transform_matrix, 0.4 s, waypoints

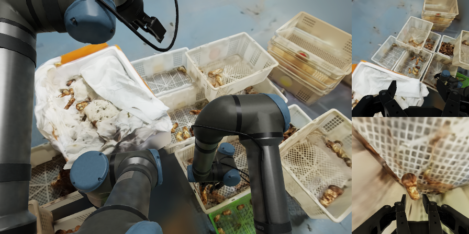R 305 -67 76, -44 -6 -90, 44 -88 -15, 41. L 378 291 857, 48 0 -88, -2 -100 -1, 88. Camera 0 -84 1250, 42 31 -85, 59 -80 0
right matrix: 0.783 0.445 -0.435 0.305 0.465 -0.883 -0.065 -0.067 -0.413 -0.152 -0.898 0.076; gripper: 0.041
left matrix: 0.878 -0.017 0.478 0.378 -0.018 -1.000 -0.003 0.291 0.478 -0.006 -0.878 0.857; gripper: 0.088

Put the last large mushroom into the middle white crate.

right matrix: 0.738 0.580 -0.344 0.294 0.672 -0.680 0.293 -0.072 -0.064 -0.447 -0.892 0.051; gripper: 0.042
